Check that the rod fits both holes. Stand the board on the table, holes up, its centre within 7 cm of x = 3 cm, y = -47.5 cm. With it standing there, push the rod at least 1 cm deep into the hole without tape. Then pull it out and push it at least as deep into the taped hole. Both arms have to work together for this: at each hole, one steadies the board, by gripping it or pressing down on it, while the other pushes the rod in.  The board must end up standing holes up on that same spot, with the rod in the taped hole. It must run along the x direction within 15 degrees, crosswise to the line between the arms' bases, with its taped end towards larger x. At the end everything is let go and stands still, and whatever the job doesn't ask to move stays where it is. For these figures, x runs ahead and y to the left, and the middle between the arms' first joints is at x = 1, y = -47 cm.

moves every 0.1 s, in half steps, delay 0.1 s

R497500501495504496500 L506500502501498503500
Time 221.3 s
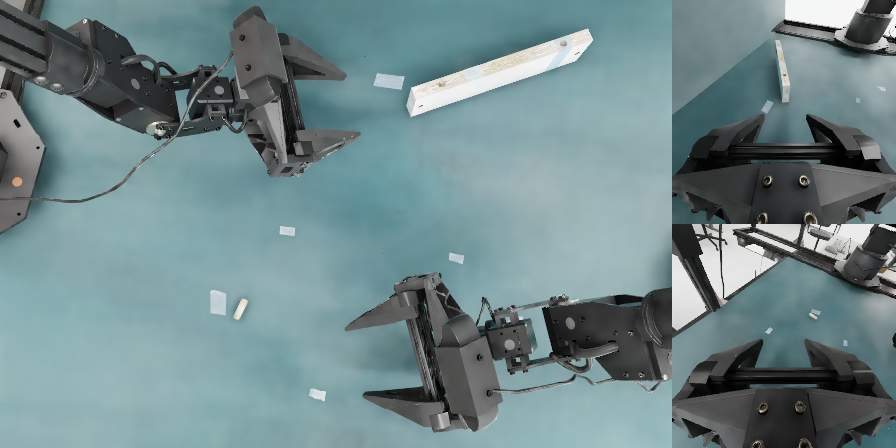C579 R504664248410541484475482595067 L504662319590541518521497402068

R493500502490506492500 L513500504503494505500
R484498505476516484462 L529496507505490510488
R473492506467524479462 L546492507506486513488
R463486509458534474476 L556488502501486515493
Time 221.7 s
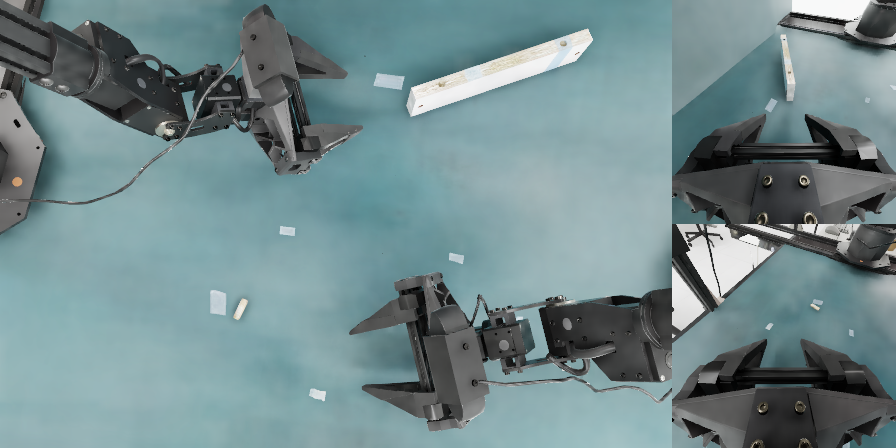C579 R504667249414549486480494598045 L505664321586545524527500404060

R460480508453540470495 L557488493495488515500
R457478509451544469500 L549486493492490510500
R457476509451546469500 L539486492492494506500
R457476509453548470500 L525486494494498500500
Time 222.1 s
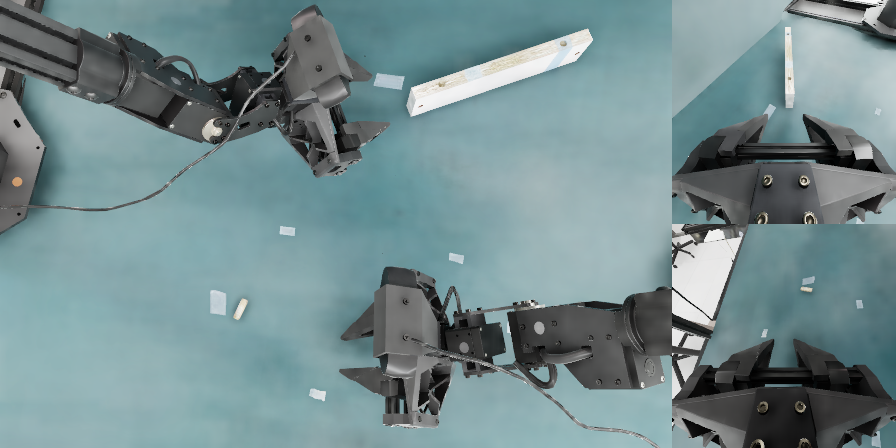C579 R500669250424564491509523597030 L512664321579554529533502406056

R458478512454550468500 L518486496
R458480512456552469500 L516486497
R460486514456554467500 L514486496
R460488518463554467500 L514484496
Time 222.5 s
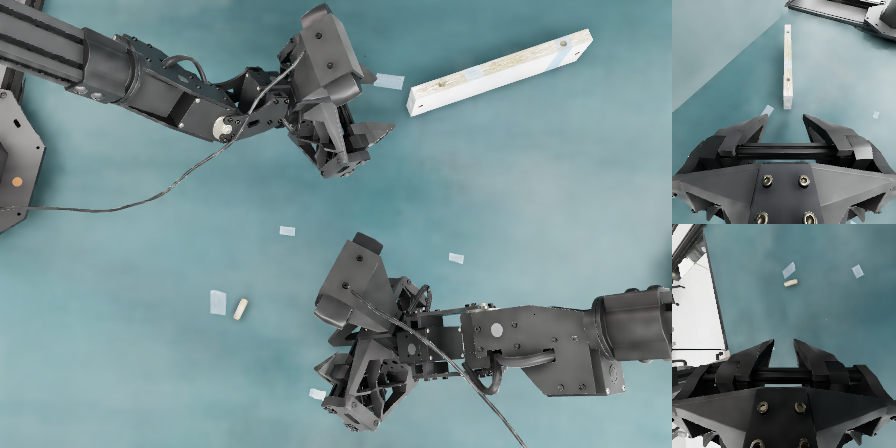C579 R495668250438578494546543578030 L514664321578556528534500406056

R460486518464556467500 L511488497
R460486518466558468500 L508492496
R458482518466558468500 L503494497
R458482520468558468500 L503496499
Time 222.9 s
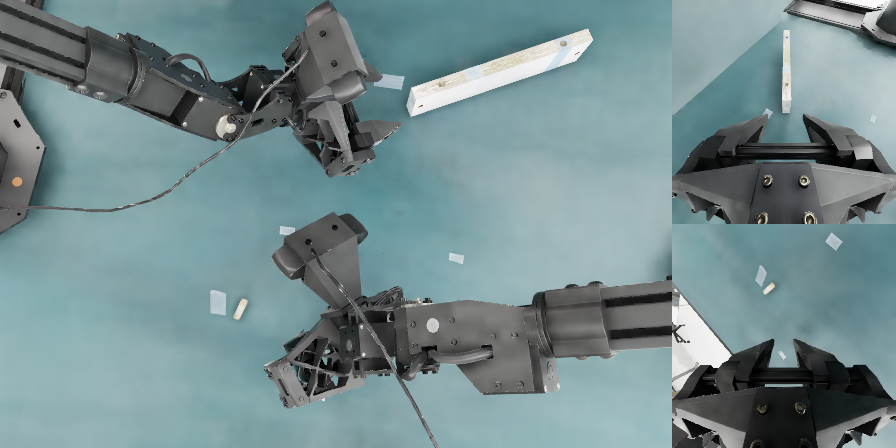C579 R490669251455589495579542544030 L515663320579555528534500406056

R460482520468560468500 L502496501
R460482518471562467500
R460480518473562466500
R461480517477560467500
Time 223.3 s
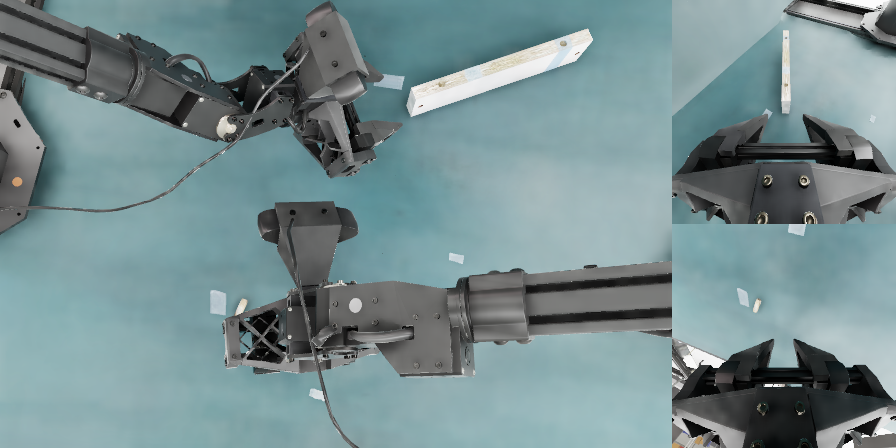C579 R485669253475596491597525502030 L515663320579555528534500406056

R461478517478558470500
R465476518485550476500
R469476517488542479500
R476474515492530487500
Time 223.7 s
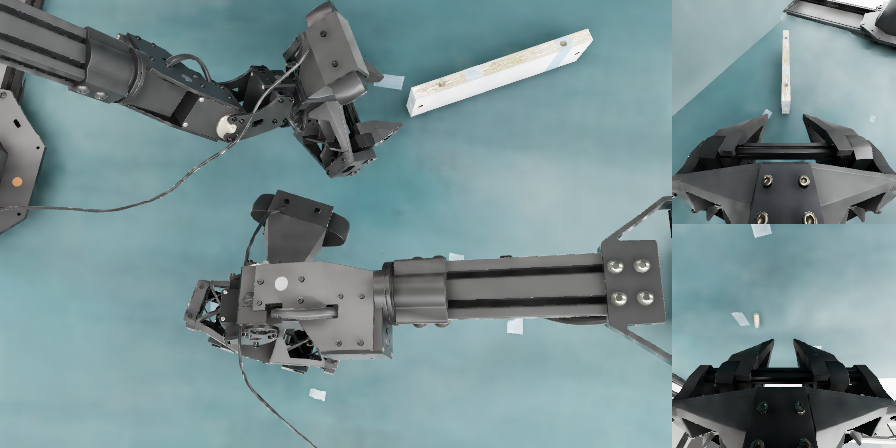C579 R480670254492599486594503467030 L515663320579555528534500406056

R482474515494520492500
R487476515498510499500
R487474513499506502500
R488474511
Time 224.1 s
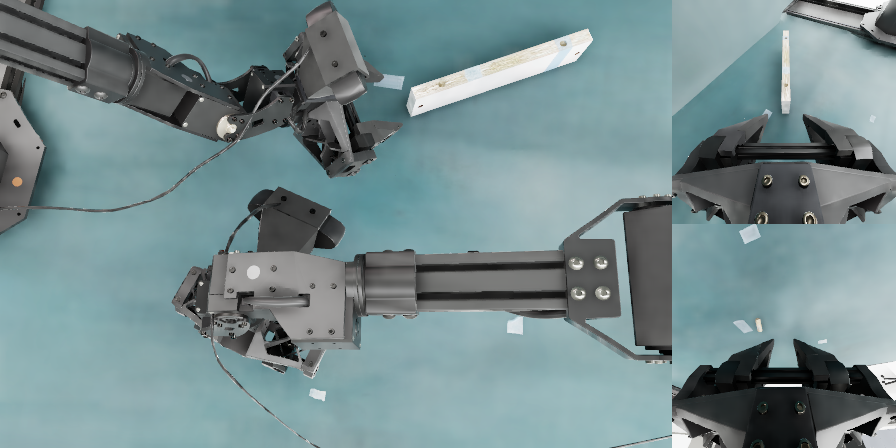C579 R479670254498599484590495457030 L515663320579555528534500406056

R490474511
R490474511500502506500
R490476511500502506500
R491476510
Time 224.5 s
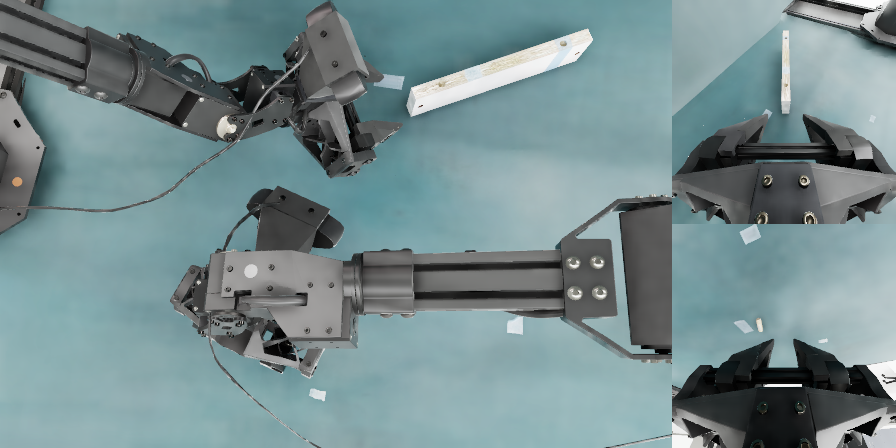C579 R478670255498599484590495456030 L515663320579555528534500406056

R492476506
R495480503
R496482501
R498486499
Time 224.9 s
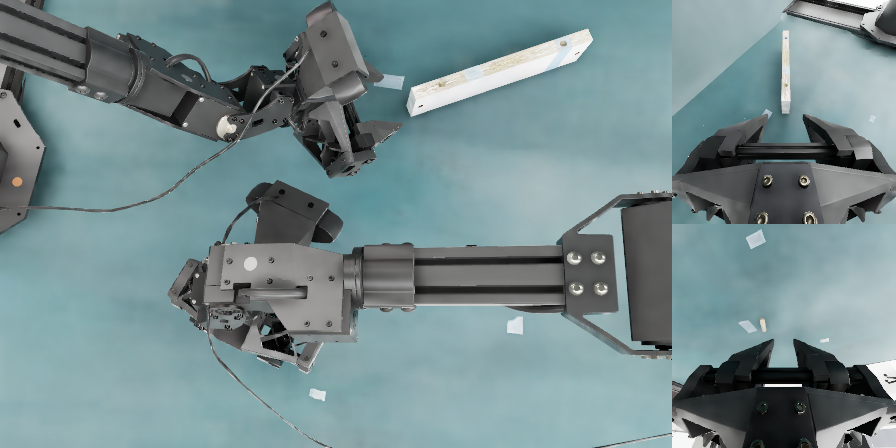C579 R478668256496599484589496455030 L515663320579555528534500406056

R501494498
hold
hold
R503504499
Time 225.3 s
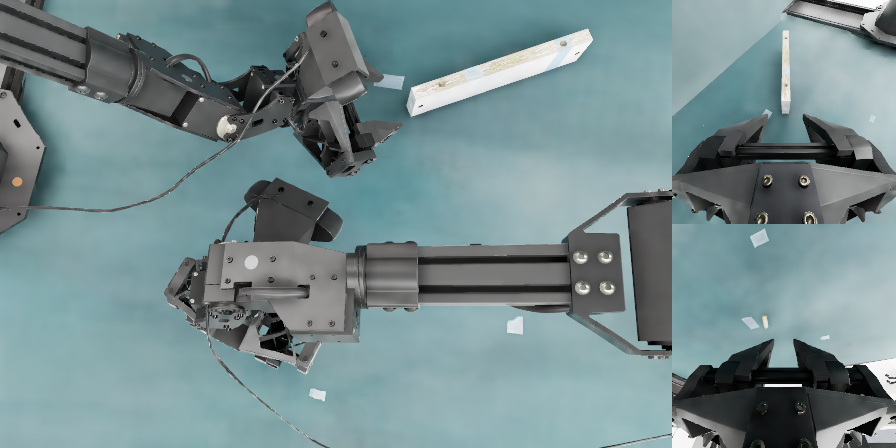C579 R477667256495599484589497455030 L515663320579555528534500406056

R502504501
R503504499
R503504499
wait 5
R497504503 L505502504499498504494
R494506506498498499500 L511506506499498508494
R485510512495496503500 L523510508496500513492
R478518522492496504500 L530518510492500516495
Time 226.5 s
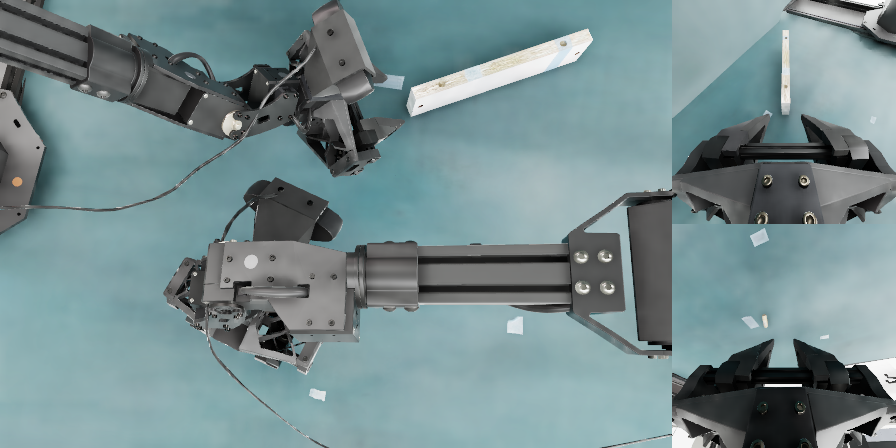C579 R477666256495598483590497456030 L517662320578556528533501406049

R475530530491498503500 L532526513493500515500
R475530532491498503500 L530526516494498511500
R483530532493498502500 L530526518496496507500
R492530531 L530528518497496503500
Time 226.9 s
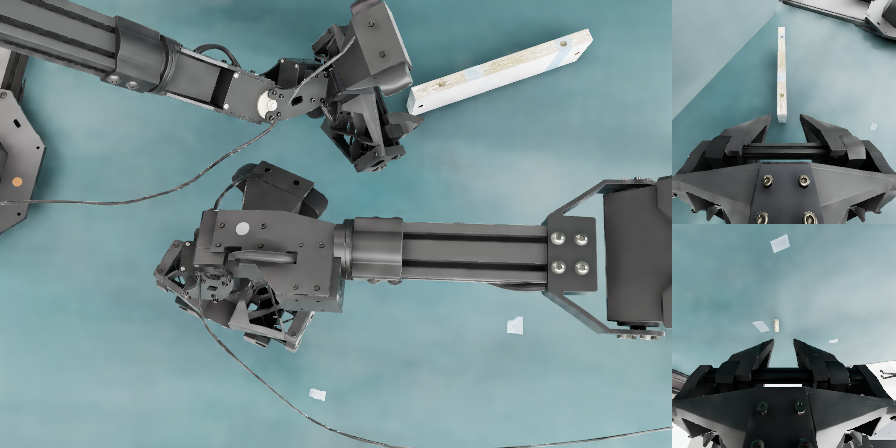C579 R473669260492597478591498458030 L522663321575562525532500405046

R500528525 L527528515
R503528524 L526526517
R504530514 L520524515
R506532508 L514520515
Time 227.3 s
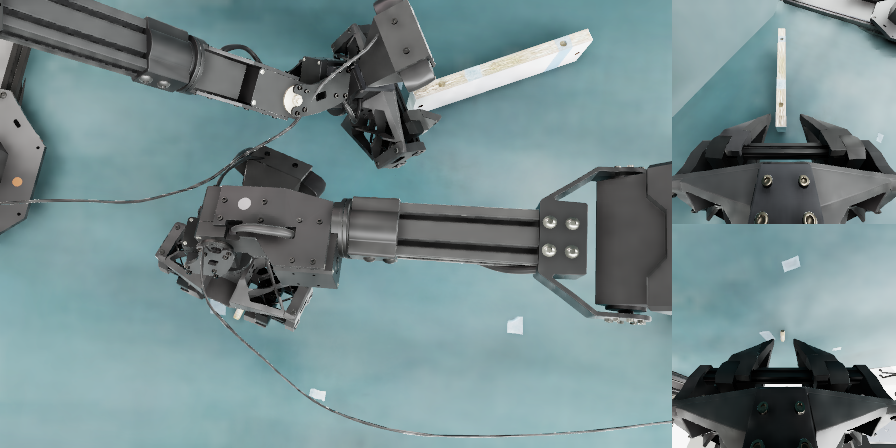C579 R473671264492597477591498458030 L527665323574562525533499406046

R504530506 L506516513
R504530501 L501514509
R504528501 L500514506
R504528501 L500514506
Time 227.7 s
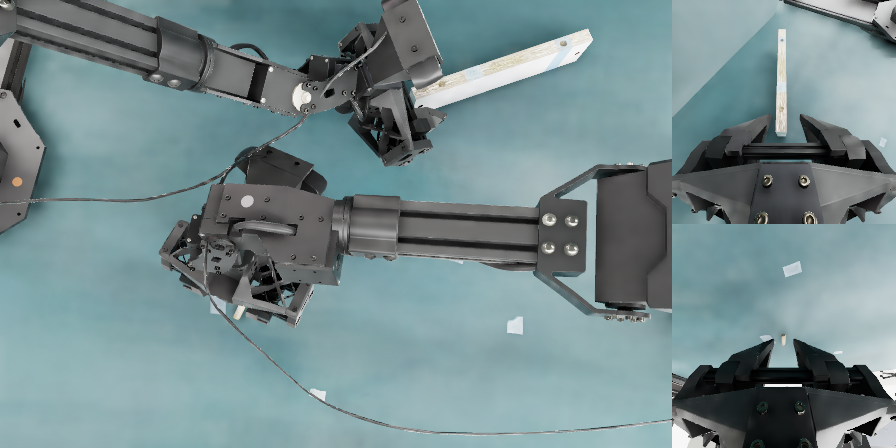C579 R473673265491597477591498458030 L529666323574562525533499406046

R504524501 L500514506
R504524501 L498512506
R504522501 L498506506
R504522501 L499504502
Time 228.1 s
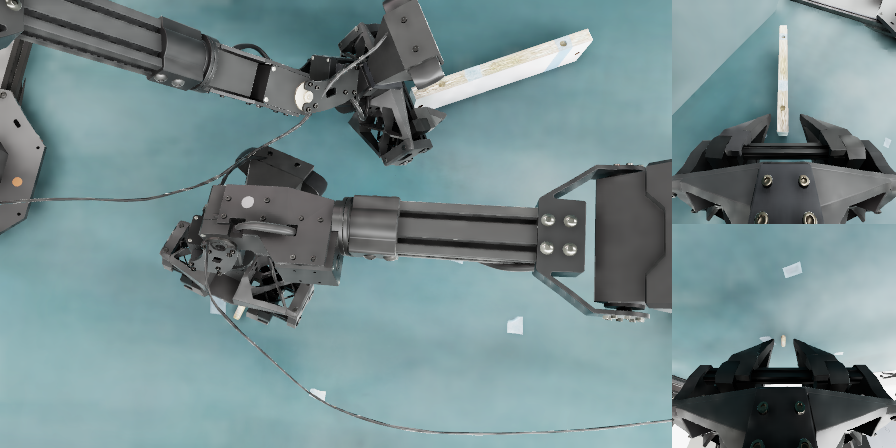C579 R473674265491597477591498458030 L529667324574563526533500406046

R504516501
R501510503
R501508503
R502508501
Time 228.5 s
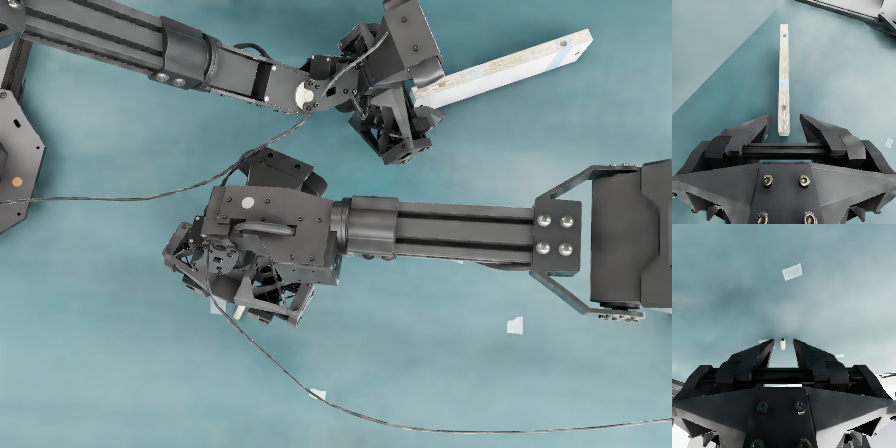C579 R473675265492597476591497458030 L529668324573563526533500406046

R502506501
R501506503
R502506501
R501506503
R502508501
R502506501
R502506501
R502506501
R502506501498500499478 L500500500500500500469
R502506501498500499478 L498500499500500500469
R504506501499500497488 L500500500500500500481
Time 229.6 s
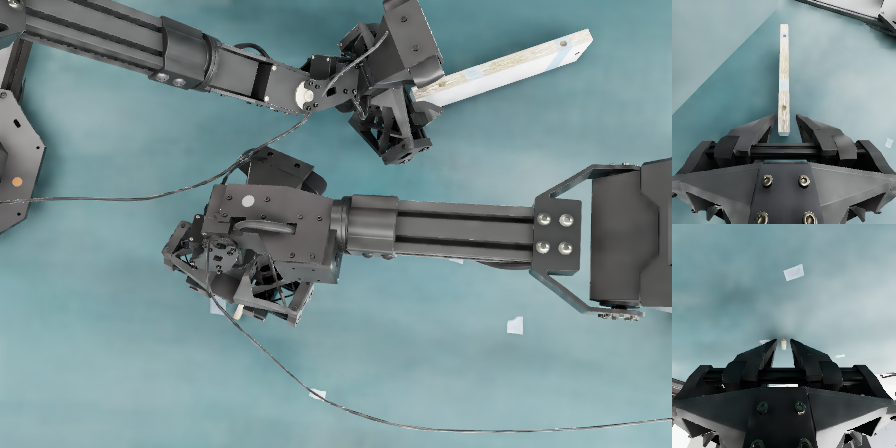C579 R473675265491597476591498458014 L529668324573563526533500406026

R505506497
R505506497
R503506497
R503506497
R503506497501498498492 L501500498500500500484
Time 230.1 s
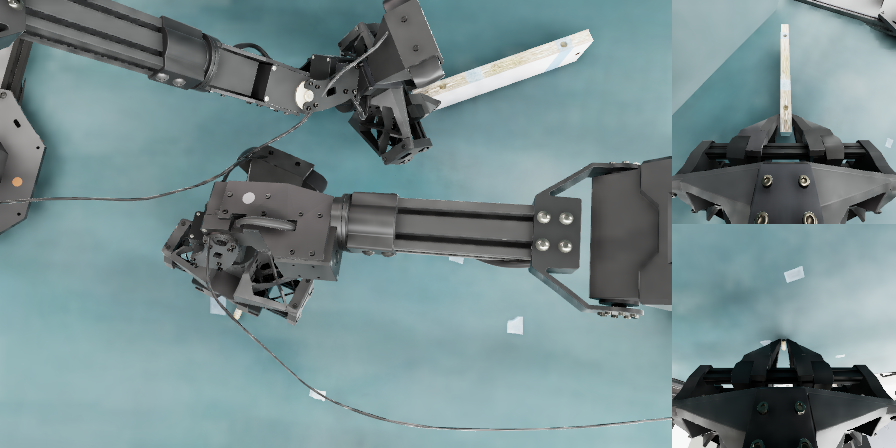C579 R473675265491597476591498458007 L529668324573563526533500406015

R503506497501498498492 L500498500500500500484
R503506497501498498494 L500500500500500500485
R503506497501498498494
R503506497501500498494
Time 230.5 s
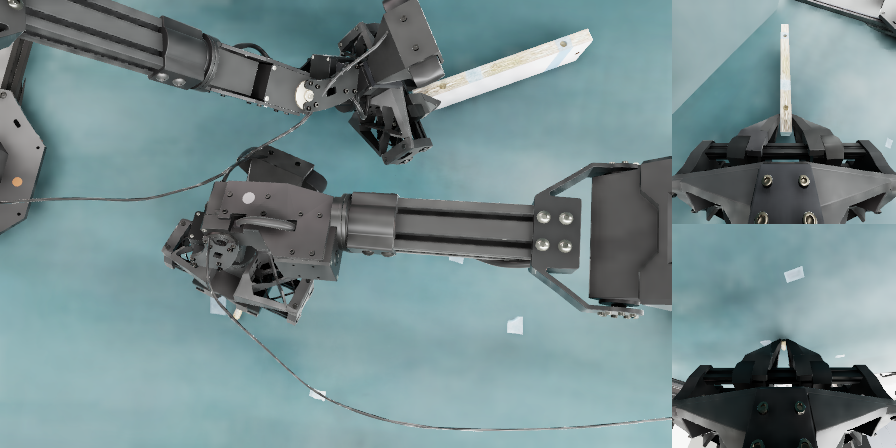C579 R473675265491597476591498458006 L529668324573563526533500406015

R503506497
R503506497
R503506499
R503506499
R503506499
R504506499
R504506499
R503506499
R503504499
R503506499
R504506499
R503506499
R503504499
R503498497
R504492495
R511482491504496501494
R516470489508490503494
R530464487514484509494
R535458484516476514494
R539454485522468522494
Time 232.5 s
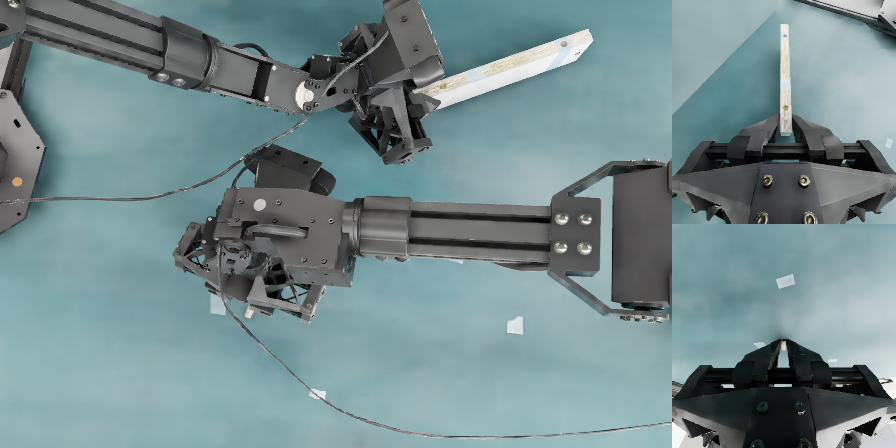C579 R477675266492598480593500463006 L529668324573563526533500406015

R542452488525464527494
R542446495529460533494
R546446496530458535494
R549448497532452538494
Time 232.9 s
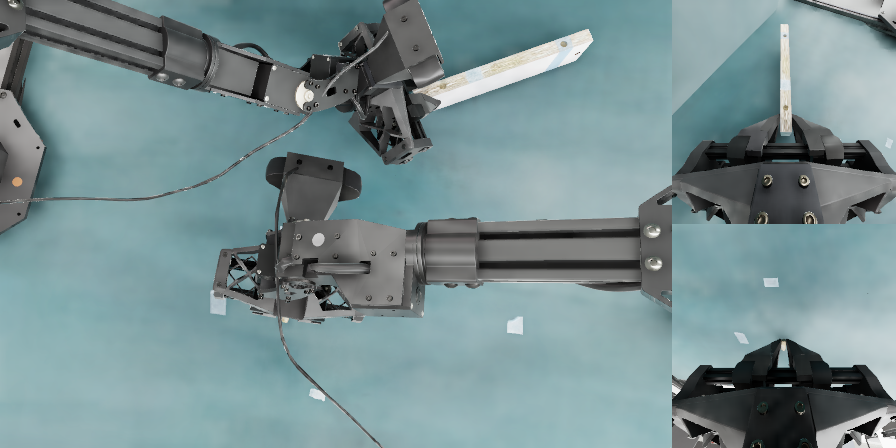C579 R487672265484598492598515487006 L529668324573563526533500406015

R552452496532448538494
R554452497536444539494 L498494499
R558452498535442541494 L499488497
R560454497537438542494 L494476487500494500490
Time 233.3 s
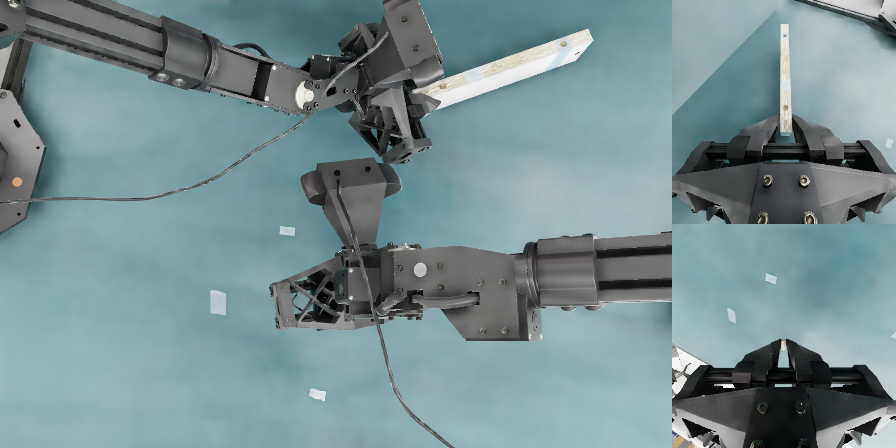C579 R497668265466594503592532524006 L529668324573563526533500406015

R560454497538438544494 L489462477499488497490
R564458496538436544494 L471458453497474497490
R568460493538436544494 L456458429496464494490
R570460493537440546494 L431474408497450497490
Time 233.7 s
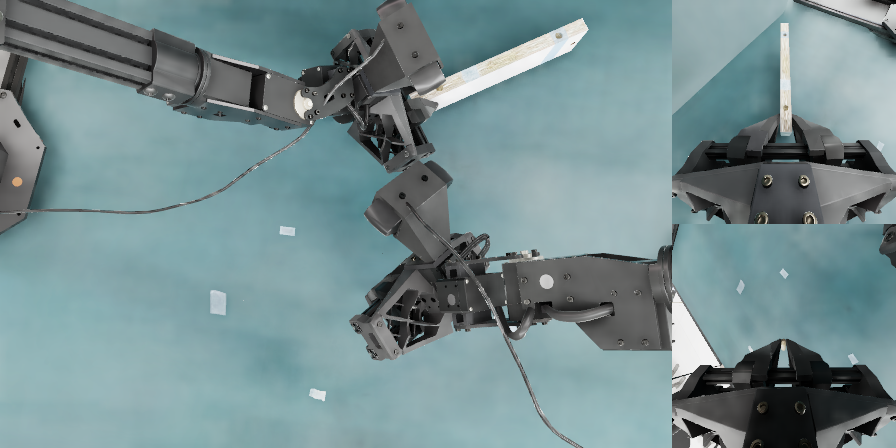C579 R510663265444583504565541565006 L526664321570563534543500410015

R572462498539442547494 L414486396498442499490
R573462503539444549494 L413490393499436502490
R570464504539448549494 L421492396497434501490
R551468512536458545494 L441494396498434499490
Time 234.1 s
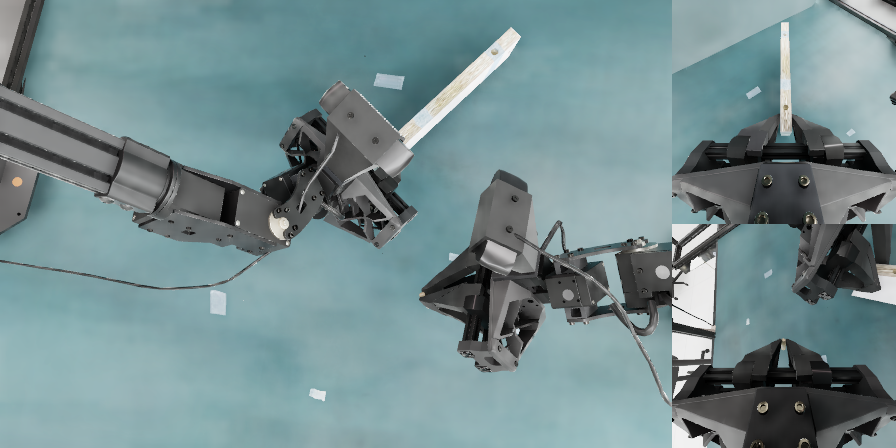C579 R523658265424565497524533591006 L513661303554563556572500430015

R530470518532466542494 L453502394499436502490
R499474535527476538494 L463504395501440504490
R475476549524482537494 L466506398499444504490
R463486555521486532494 L474510420499456502490
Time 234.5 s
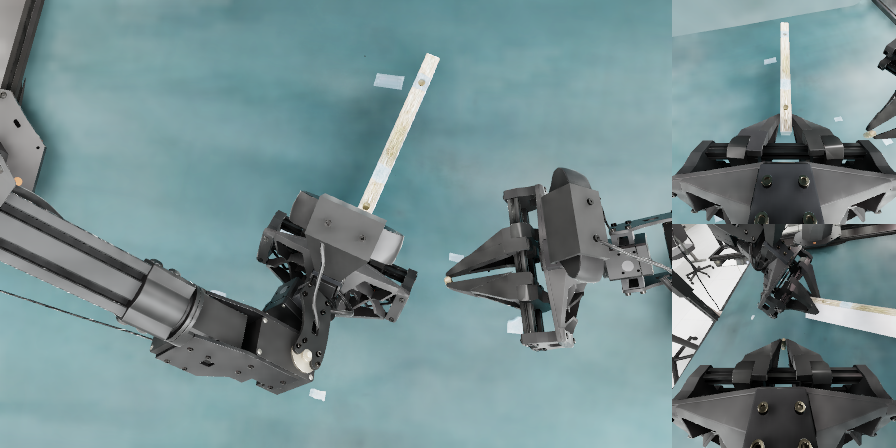C579 R527654270412546490497516599006 L506661285529563572593501462015

R454484556519488532494 L479512436500466500490
R455488546515490526494 L489518463500480500490
R462494538510494522494 L492522479502488501490
R471496524506498515494 L499522491
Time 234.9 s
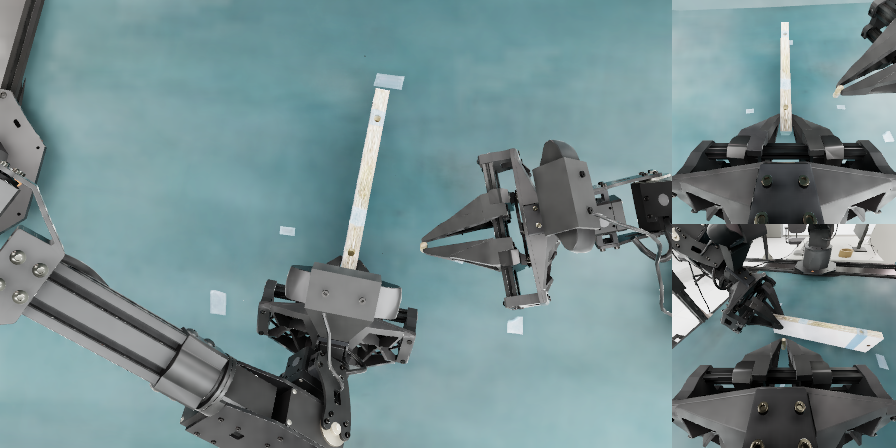C579 R520653278407533487488504599006 L503664275514563576598502481015

R479498514501500511494 L499522496
R487496508500500506494 L499518496
R491494508 L501514496
R493492508 L499510496
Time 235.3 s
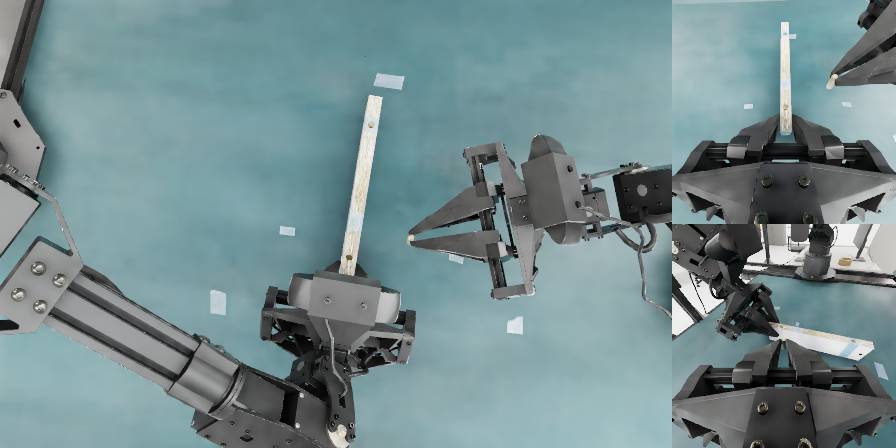C579 R518654279406530486486501599006 L502668275512563577599502483015

R493492508 L501508496
R494492506 L499508496
R494492506 L499508496
R496494505 L501508498
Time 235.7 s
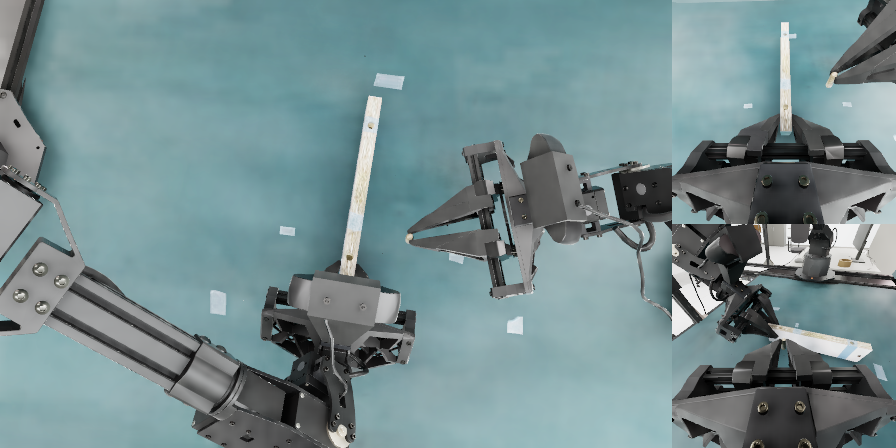C579 R518653280405529486486501599006 L503668275512563577599502483015

R497496503 L499506496
R497498503 L499506496
L499506496
L499506496
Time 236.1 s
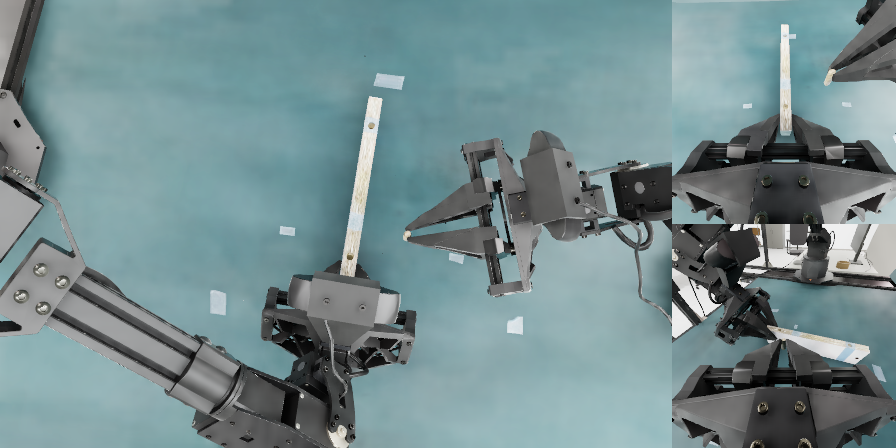C579 R517653280405528487486501599006 L503668275512562577599502483015

L499504497
L499504497
L499506497
L497506497
L497506497
L497506497
R487500496499500502494 L499508497
R472498491500500506494 L499510497
R444500479501498511494 L498512499
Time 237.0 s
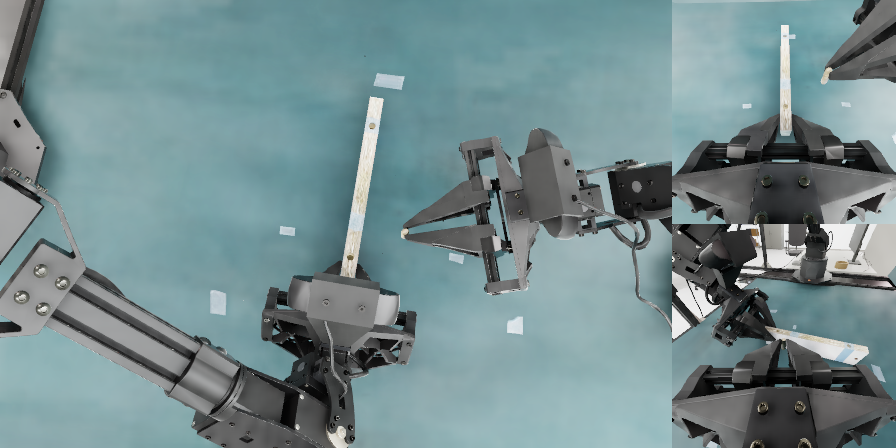C579 R516653281405527488488501599006 L503668274513562578599501483015

R421500465502494513494 L500514500
R432506469503494511494 L500514500
R450508473501496509494 L500514500
R475508486 L498514499
